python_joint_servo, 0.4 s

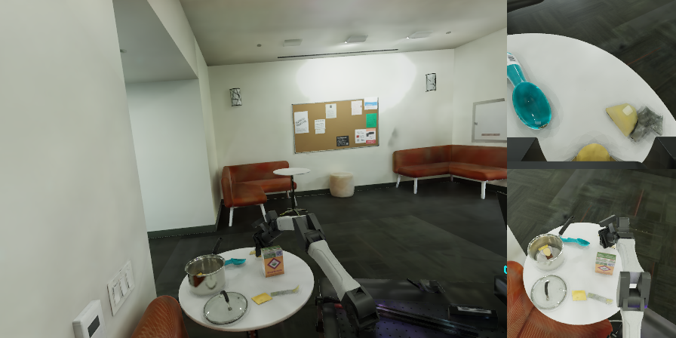R joints -57 153 136 -30 -32 -25, 408 -494 29, 76 -21 -62, -30 -95 -5, 36. Camera 138 696 646, 21 -97 -14, -98 -20 -9
arm.servo_j([-0.995, 2.677, 2.382, -0.516, -0.551, -0.438])
arm.gripper.move(0.036)

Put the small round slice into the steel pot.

arm.servo_j([-0.963, 2.565, 2.323, -0.460, -0.507, -0.388])
arm.gripper.move(0.025)
